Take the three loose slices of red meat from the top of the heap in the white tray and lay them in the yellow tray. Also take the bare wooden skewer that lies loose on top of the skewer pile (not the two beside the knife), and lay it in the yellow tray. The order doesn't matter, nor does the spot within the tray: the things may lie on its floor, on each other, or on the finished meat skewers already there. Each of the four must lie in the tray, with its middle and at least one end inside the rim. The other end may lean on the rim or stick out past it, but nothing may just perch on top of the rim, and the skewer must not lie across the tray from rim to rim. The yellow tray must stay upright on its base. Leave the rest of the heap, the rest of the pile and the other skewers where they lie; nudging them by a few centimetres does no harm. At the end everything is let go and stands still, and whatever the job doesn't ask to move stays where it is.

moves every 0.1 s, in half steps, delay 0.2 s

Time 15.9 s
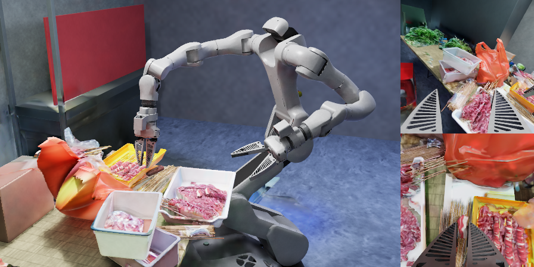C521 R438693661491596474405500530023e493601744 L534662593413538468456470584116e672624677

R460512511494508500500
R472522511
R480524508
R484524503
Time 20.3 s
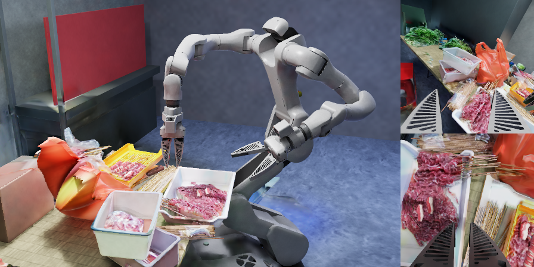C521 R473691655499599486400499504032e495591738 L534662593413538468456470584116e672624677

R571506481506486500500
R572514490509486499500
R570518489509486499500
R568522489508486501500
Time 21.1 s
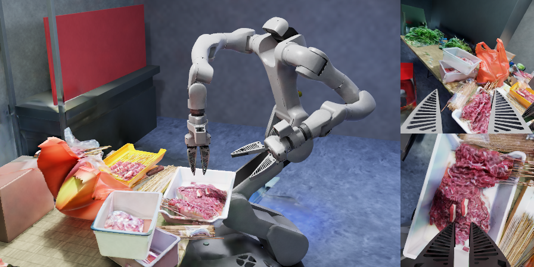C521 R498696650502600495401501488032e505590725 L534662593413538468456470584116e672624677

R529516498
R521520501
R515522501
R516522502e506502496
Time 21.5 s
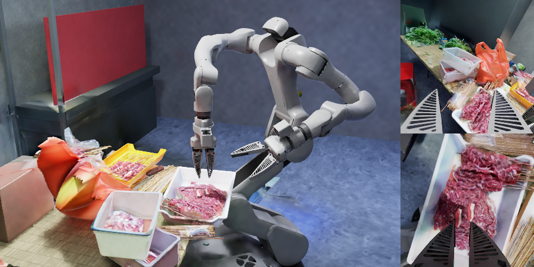C521 R503698648501600495401500488032e507591724 L534662593413538468456470584116e672624677

R513520500e506498496
R504510495
R504508495
R503512499
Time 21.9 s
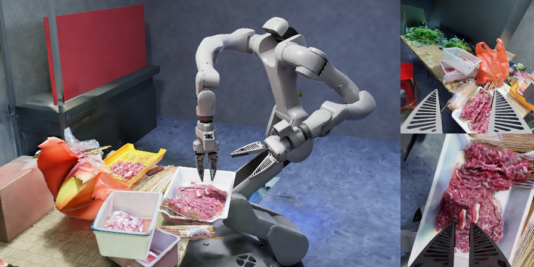C521 R506702648502600495401501488032e508592723 L534662593413538468456470584116e672624677

R506514500
R506514500
R506510500
R504508501
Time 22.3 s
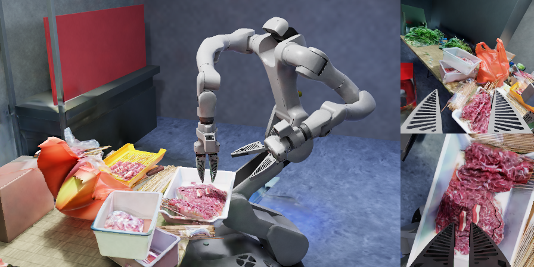C521 R507704647501600495401500488032e509593723 L534662593413538468456470584116e672624677

R501506503
R501504503
R502504501
hold
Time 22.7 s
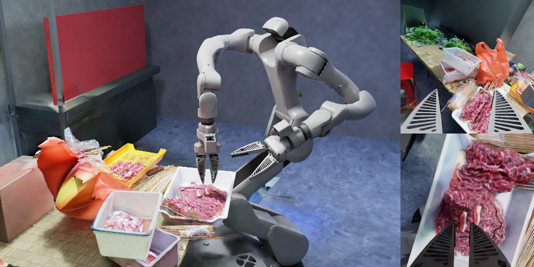C521 R507704647501600495401500488032e509593722 L534662593413538468456470584116e672624677

hold
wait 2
R500526500
R502550501500502500500
R506546500
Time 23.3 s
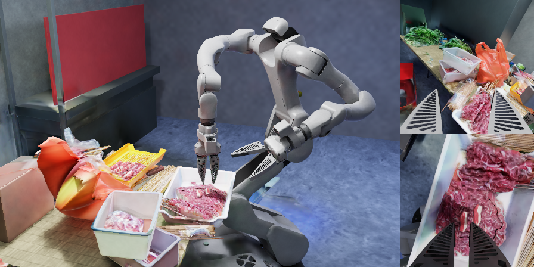C521 R507705647501600495401500488032e509594722 L534662593413538468456470584116e672624677

R504532499
R498518499
R501512498
R501508498
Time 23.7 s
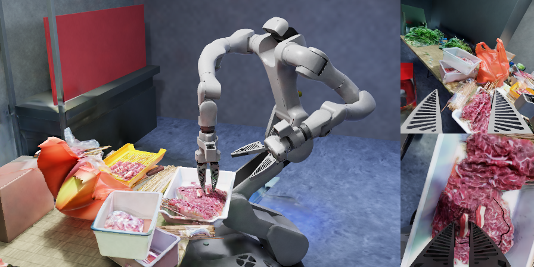C521 R508713647501600495401501489032e511599722 L534662593413538468456470584116e672624677

R501506498
R498502499500500500495
R498500499500500500495
R500500500500500500495
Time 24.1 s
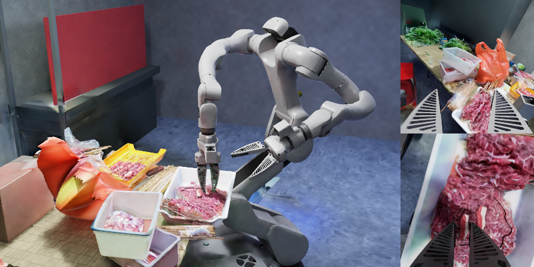C521 R508714647501600495401501489031e512600722 L534662593413538468456470584116e672624677

R500500500499500502495
R500500500499500502495
R503500499500500500495
R504500499501500498495
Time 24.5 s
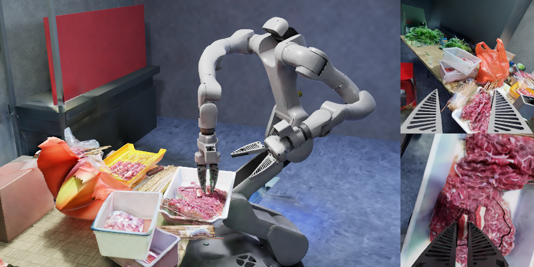C521 R507715647500600495401500489023e512600722 L534662593413538468456470584116e672624677

R502500501500500500495
R497500503501500503495
R499500502500500500495
R500486500500500500509
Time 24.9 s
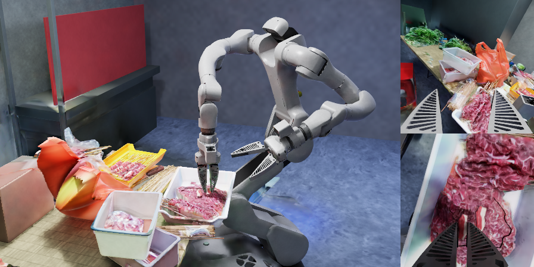C521 R508715647501600495401500489020e512600722 L534662593413538468456470584116e672624677

R498472499
R488444504
R476424508
R475446506
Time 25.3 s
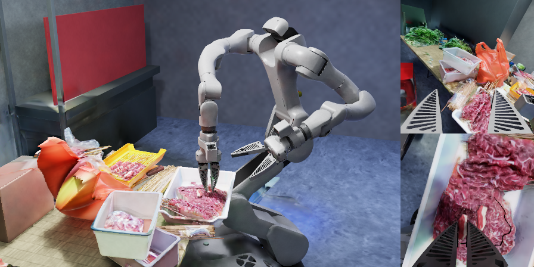C521 R508711648501600495401501489019e511599722 L534662593413538468456470584116e672624677

R482476502
R496494501
R498496499
R498496499
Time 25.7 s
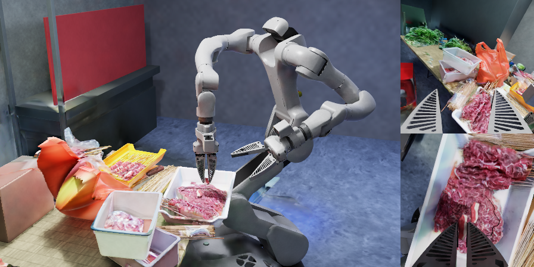C521 R505704648501600495401500489020e508593724 L534662593413538468456470584116e672624677

R498496499
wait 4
R475490510498506499500
R451480518498510499500
R432476524496512501500
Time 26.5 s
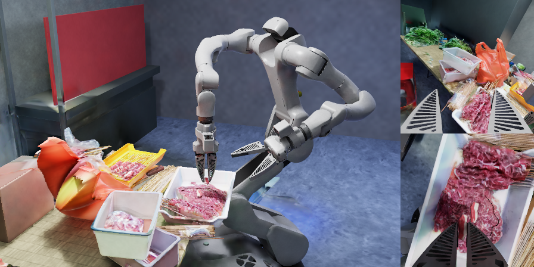C521 R505703649501600495401500489020e507593724 L534662593413538468456470584116e672624677

R434478525496514501500
R432480524495514502500
R432482522495514502500
R432484522496512501500
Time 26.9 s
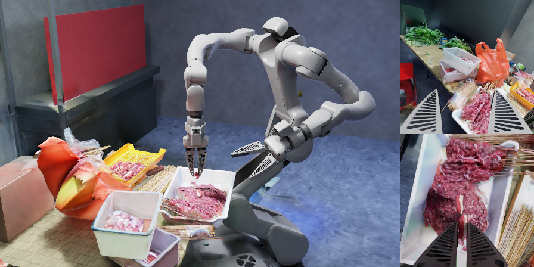C521 R493699654500600493400500498020e500590731 L534662593413538468456470584116e672624677

R430486522496514501500e475474534
R430488523496514501500e475472534
R431484520493512502500
R430486522493512502500
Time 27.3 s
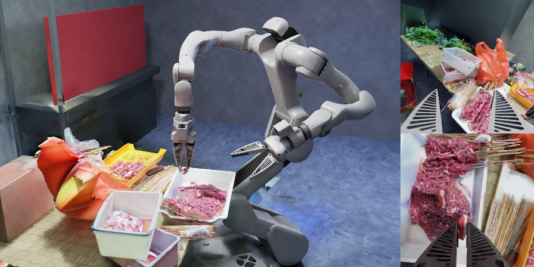C521 R480696659499600491400500507020e495587737 L534662593413538468456470584116e672624677

R431490526496514501500
R428494527496514501500
R425494526496514501500
R425496526495512502500
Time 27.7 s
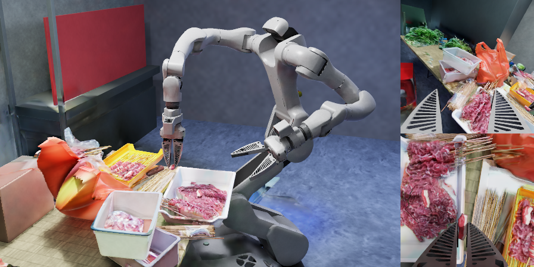C521 R468694663498599487401500515020e491584744 L534662593413538468456470584116e672624677

R427496525495512502500
R428498527496514501500
R427498527497514501500
R428504527497514503500
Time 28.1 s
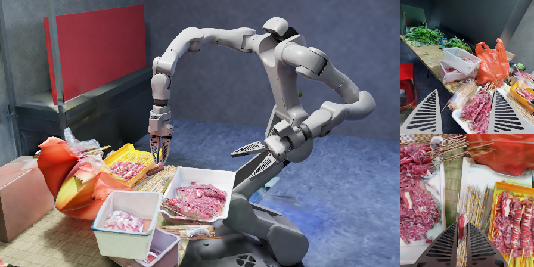C521 R455693668496599484403500524020e488584748 L534662593413538468456470584116e672624677

R433510527496512501500
R435516527496512501500
R441516523497512501500
R460516517498508499500
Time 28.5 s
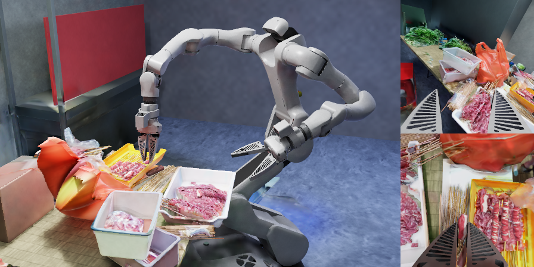C521 R441692673494598482406500533020e488586750 L534662593413538468456470584116e672624677

R472520511
R478522509
R480522508
R485520507
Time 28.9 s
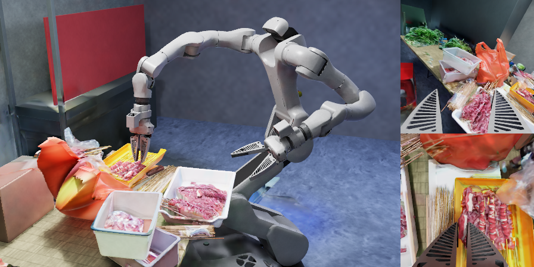C521 R433694676493598481407501537020e488590749 L534662593413538468456470584116e672624677

R490516505
R494516504
R497518503
R499520504
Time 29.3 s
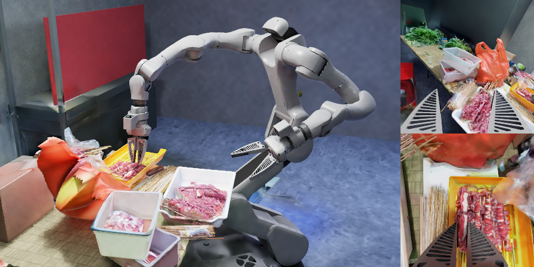C521 R430697677493598481407501538020e490593747 L534662593413538468456470584116e672624677

R499520502
R499518502
R499514502
R499510504500500500516
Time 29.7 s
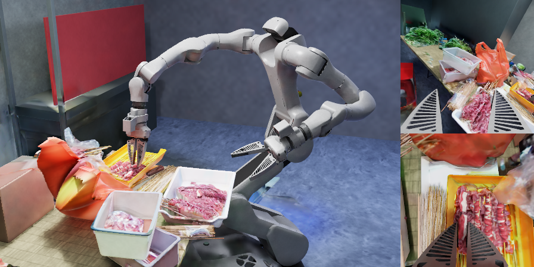C521 R429699677493598481407501538020e491595746 L534662593413538468456470584116e672624677

R499508504500500500516
R501506503500500500510
R503506499
R503504499
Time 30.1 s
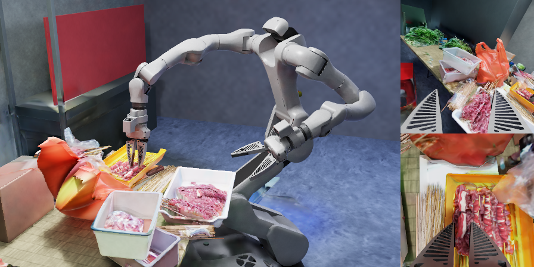C521 R429700678493598481407501538034e491595746 L534662593413538468456470584116e672624677

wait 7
R513476494502494501500
R524452487502490501500
R536446477502488501500
R546456474504488501500
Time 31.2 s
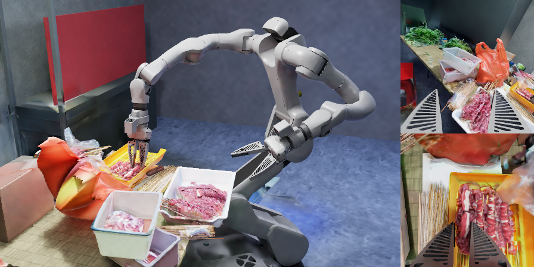C521 R432699677494598481406501535034e490594747 L534662593413538468456470584116e672624677

R557470467504488501500
R558478468502488501500
R561484467502488501500
R560486469502488501500
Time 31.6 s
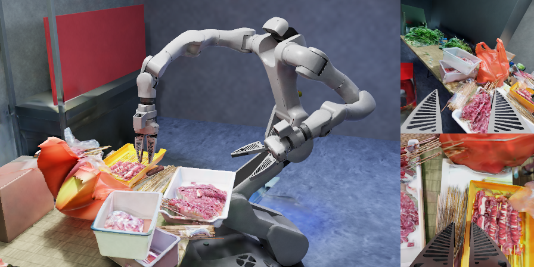C521 R442692671496598482404500527034e489586747 L534662593413538468456470584116e672624677

R563490468504488501500
R563494468504488501500
R564496466504488501500
R563496468503488499500
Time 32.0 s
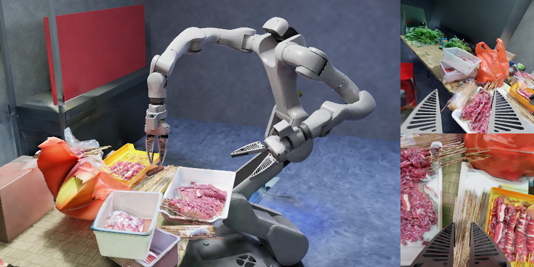C521 R455691665497599483402500519034e490584745 L534662593413538468456470584116e672624677

R564498466503488499500
R564500466504488501500
R565504466504488501500
R567508467503486499500
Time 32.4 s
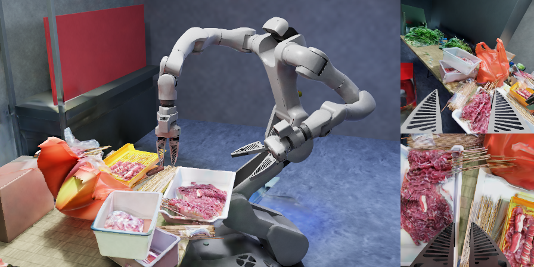C521 R467691658499599485401500511034e493583740 L534662593413538468456470584116e672624677

R567512469503486499500
R567514467504488499500
R563516468504488501500
R565520468504488501500
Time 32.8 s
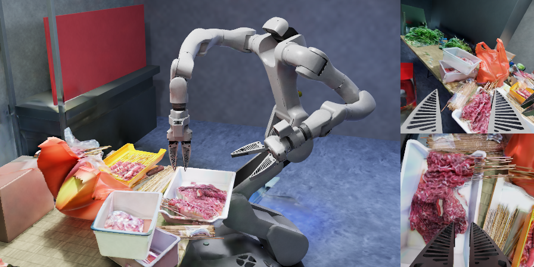C521 R480693651500599486400501502034e497584734 L534662593413538468456470584116e672624677

R538512482502492501500
R531516484
R530520483
R537520481
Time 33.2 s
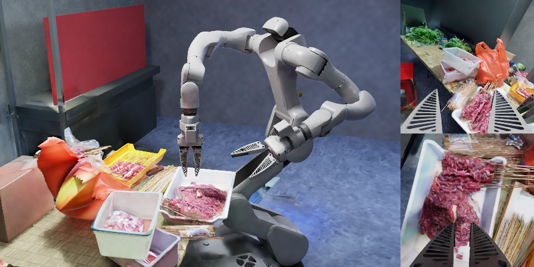C521 R490696646501599488400500496034e502587728 L534662593413538468456470584116e672624677

R524512492
R515514495
R510518497
R510520497
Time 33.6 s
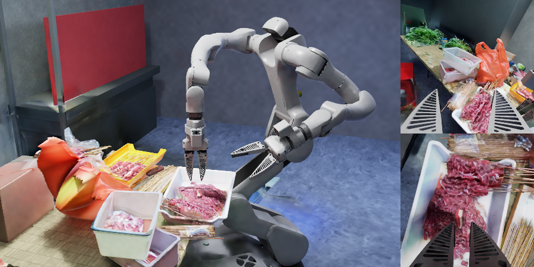C521 R495699643501599488400500495034e505590725 L534662593413538468456470584116e672624677

R505518498
R503514497
R501512498
R498512499
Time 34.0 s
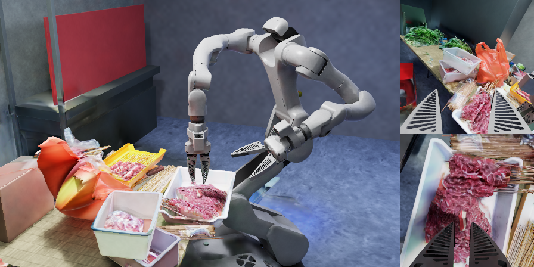C521 R498702642502599488400501496034e507593724 L534662593413538468456470584116e672624677

R499512497
R499512497
R498506499
R494502500
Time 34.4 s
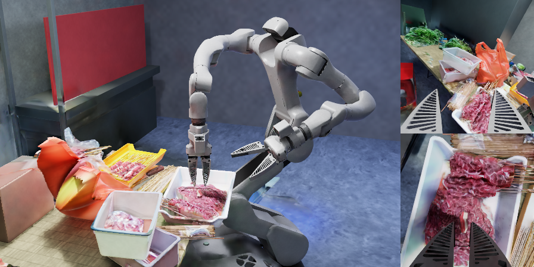C521 R499705641502599488400501496034e508594723 L534662593413538468456470584116e672624677

R494500500e503510499
R496500501
R498504506
R494502506
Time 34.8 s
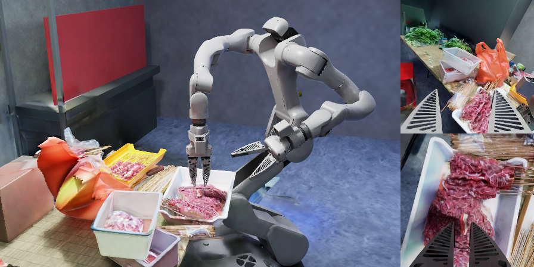C521 R499705641501599488400500495034e509595723 L534662593413538468456470584116e672624677

hold
hold
hold
hold
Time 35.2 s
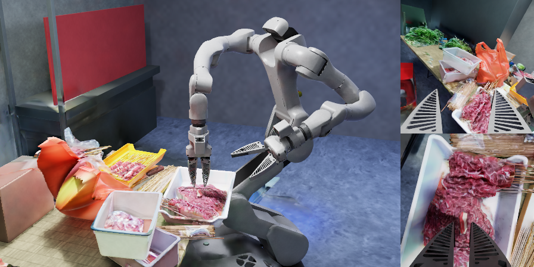C521 R498705641501599488400500496034e509596723 L534662593413538468456470584116e672624677

hold
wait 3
R500520500500496500500
R500540500500492500500
R503540497
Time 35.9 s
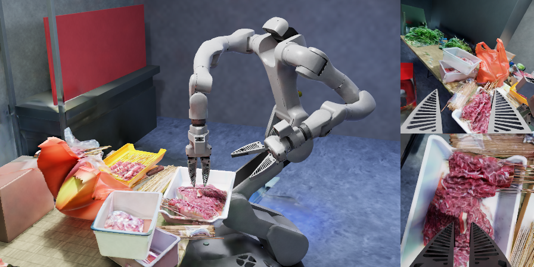C521 R498706642501599488400500495034e509596723 L534662593413538468456470584116e672624677

R506530494
R504518495
R505514498
R503508499e507516498
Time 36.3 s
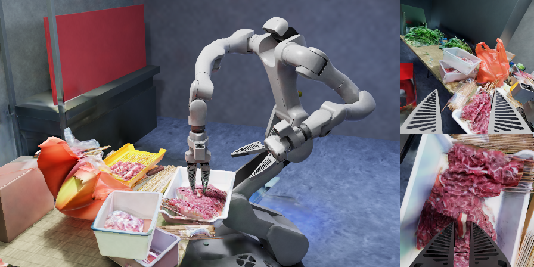C521 R498712642501599488400500492034e510600723 L534662593413538468456470584116e672624677

R501506498e507516498
R502506505501502498495
R501504503501502498495
R498500499500500500495
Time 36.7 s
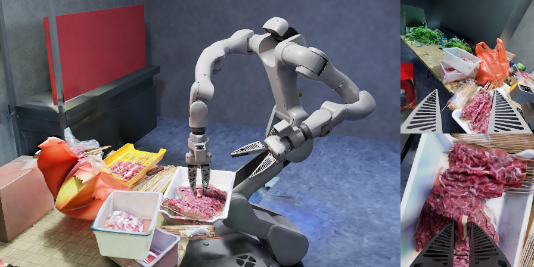C521 R498713641501599488400500492034e511602723 L534662593413538468456470584116e672624677

R500500500500500500495
R500502500500500500495
R498500499500500500495
R500500500500500500495
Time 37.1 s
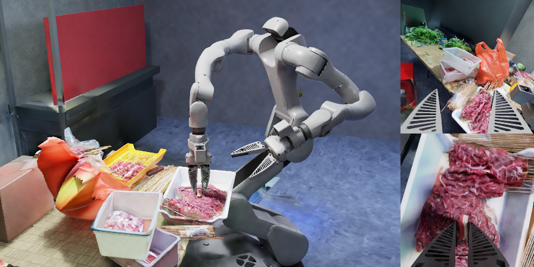C521 R498714641501599488400500492025e512603723 L534662593413538468456470584116e672624677

R500500500500500500495
R500500500500500500495
R500500500500500500495
R500500500500500500495
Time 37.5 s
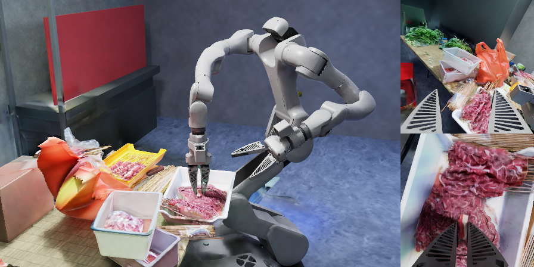C521 R498714641501599488400500492021e512603723 L534662593413538468456470584116e672624677

R500500500500500500509
R500486500
R500474500
R490444505
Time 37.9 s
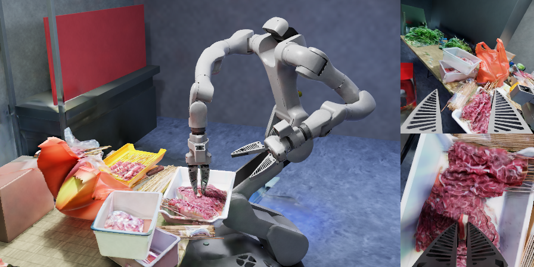C521 R498714641501599488400500492019e511602723 L534662593413538468456470584116e672624677

R479422510
R478444507
R486478503
R497496501
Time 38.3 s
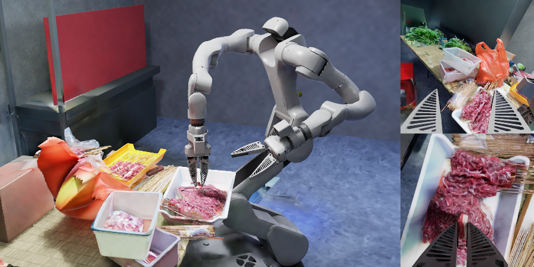C521 R497704642502599488400501492020e508597724 L534662593413538468456470584116e672624677

hold
R500496500
R500496500
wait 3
R479488516500506500500
R456478533500510500500
R437476545499512502500
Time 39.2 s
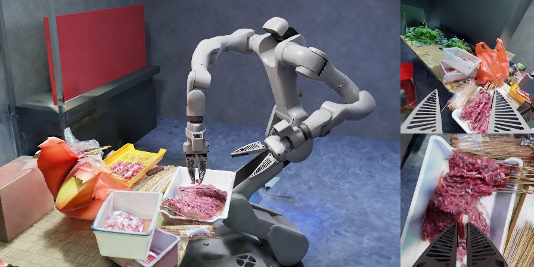C521 R496702643501599488400501493020e506595726 L534662593413538468456470584116e672624677

R435478544499514502500
R437480545500514500500
R437482545500514500500
R437484545500514500500
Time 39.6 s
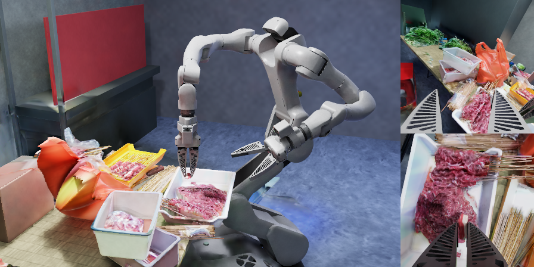C521 R485698651500599488400500501020e499592733 L534662593413538468456470584116e672624677

R437486545500514500500e471470538
R439486546500514500500e473468539
R435482538497512501500
R437488539497512501500
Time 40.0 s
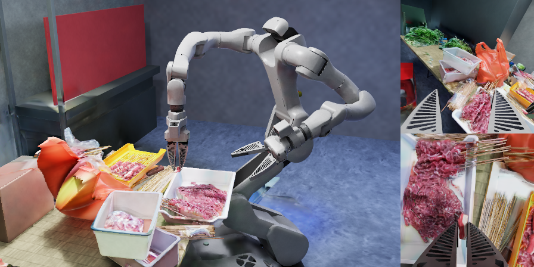C521 R474695660499599489401501511020e493588740 L534662593413538468456470584116e672624677

R435492544499512502500
R435494544499514502500
R435494544499514502500
R434496546499514502500e487484529
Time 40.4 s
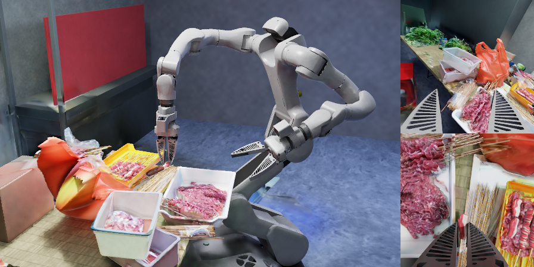C521 R462693668498599488402500519020e489585747 L534662593413538468456470584116e672624677

R432498546497512501500e489484526
R435496538497512501500
R432498541497514501500
R436506541500514500500
